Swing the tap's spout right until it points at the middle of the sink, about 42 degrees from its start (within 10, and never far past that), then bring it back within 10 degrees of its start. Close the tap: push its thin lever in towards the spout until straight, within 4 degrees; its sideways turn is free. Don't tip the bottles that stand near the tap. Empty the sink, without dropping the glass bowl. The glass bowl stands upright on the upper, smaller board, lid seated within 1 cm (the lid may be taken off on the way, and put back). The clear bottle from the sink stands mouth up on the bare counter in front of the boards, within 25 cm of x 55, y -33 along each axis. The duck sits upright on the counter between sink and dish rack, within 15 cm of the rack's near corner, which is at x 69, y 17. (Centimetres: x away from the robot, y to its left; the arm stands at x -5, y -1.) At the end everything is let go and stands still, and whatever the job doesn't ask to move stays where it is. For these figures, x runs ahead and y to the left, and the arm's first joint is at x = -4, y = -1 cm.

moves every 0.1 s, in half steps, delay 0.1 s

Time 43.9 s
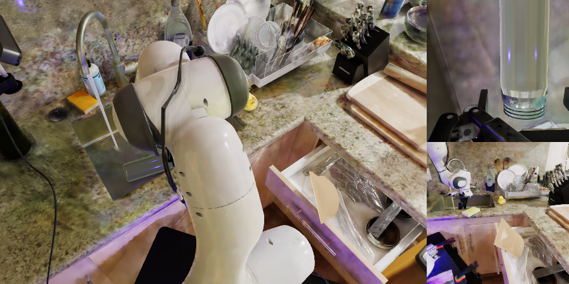C552 R453735416481598493464500593085e483591338

R496508505
hold
R499496497
R500494496
R500494496
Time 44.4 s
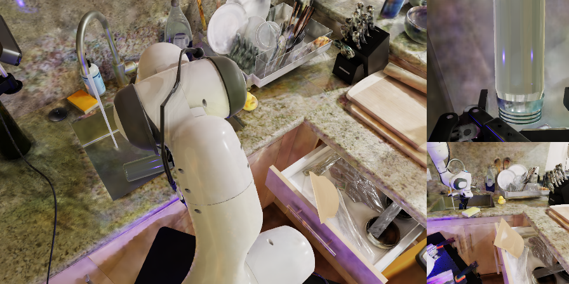C552 R453737417480598493465500593085e482593339

R501494494
R501494494
R501494494
R501494494
R501494494
R502494496
R502494496
R502494496
R504496497
R504498497
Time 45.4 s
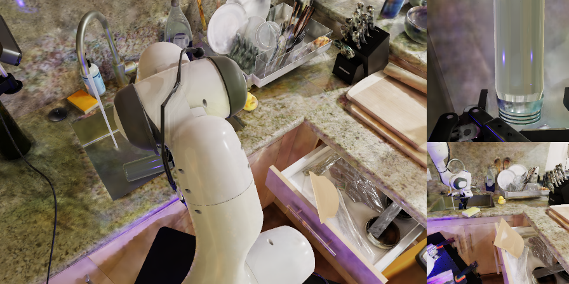C552 R452736417480598492464500593085e482592339

R504500495
R504502495
R504502497
hold
hold
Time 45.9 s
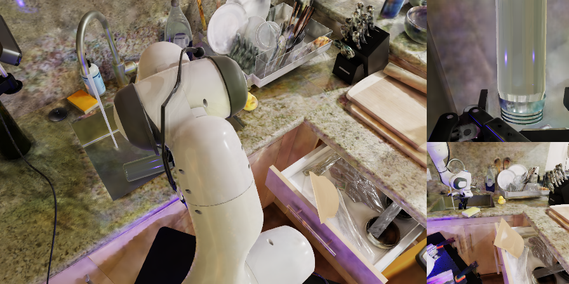C552 R452736416480598492464500593085e482592339

hold
R487518498
R474536494
R461556493
R451574492
R456578499
R463576504
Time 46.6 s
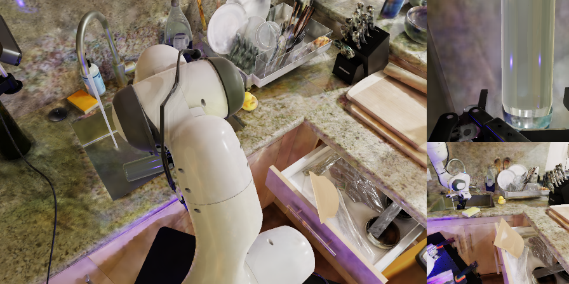C552 R449740413479597491463501593085e481594340

R470568512
R474562518
R477548520
R482538520
R483530518
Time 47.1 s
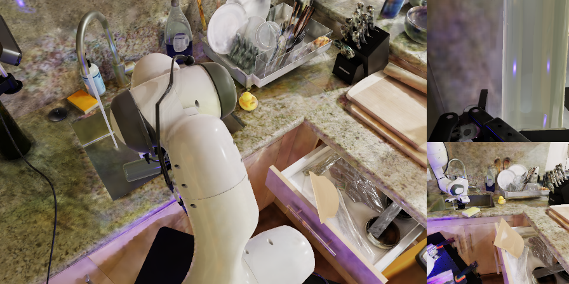C552 R446748412480598491463501593085e479599343

R484524519
R484522519503504499460
R484520519503504499460
R486520516503502499460
R489518510502502501460
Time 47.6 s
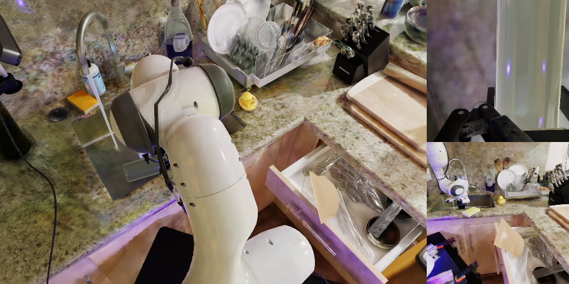C552 R445749413480598492464501593068e478600344

R494516504500502500460
R497516501501502498460
R498516499501502498460
R501516498
R501516498
R501516498
R501516498
R499490493
R498466490
R497430483
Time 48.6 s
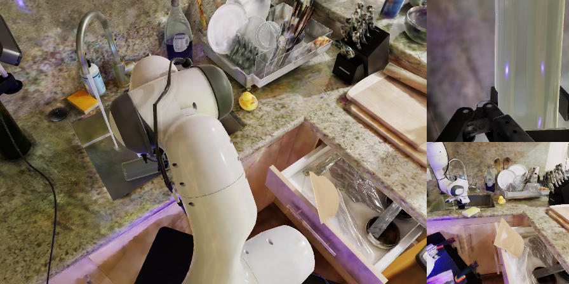C552 R444749415479598493465500594064e478600343

R497396479
R500374476
R509364467
R518390462495496497490
R523422460495496497490
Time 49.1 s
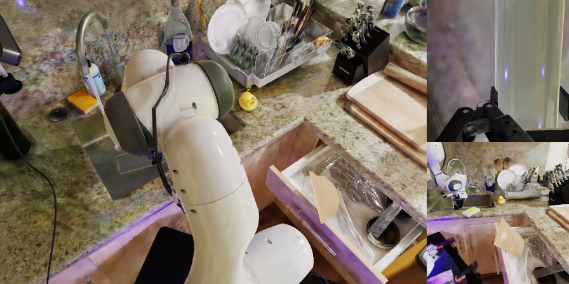C552 R440738416478597495466497594064e478595339

R526452464494498495490
R526470468494498495490
R524476472494498495490
R523474475495496496490
R518472480
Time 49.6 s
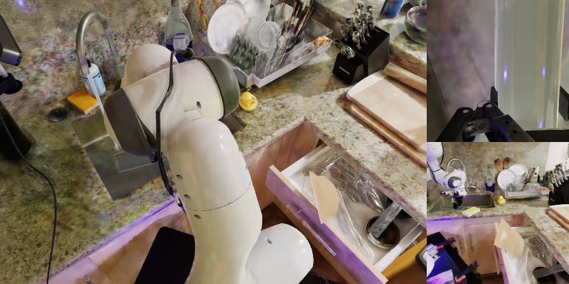C552 R441733413479598493465499594064e480591336

R511474485
R504480491
R500490496
hold
R499508502
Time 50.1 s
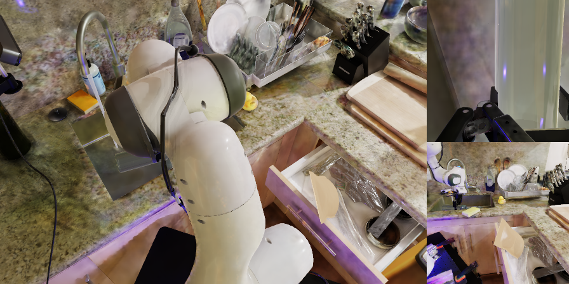C552 R443729411480598492464500593064e481587333

R498510504
R499508506
R498508508
R498506508
R498506508
R498506508
R498506508
R496506509
R496504509
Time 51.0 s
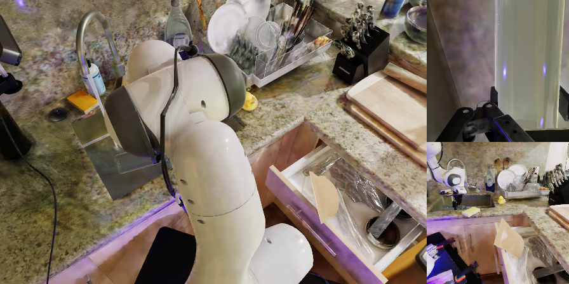C552 R443729410480598491464501593064e481587333

R497502507
R497500505
hold
hold
hold
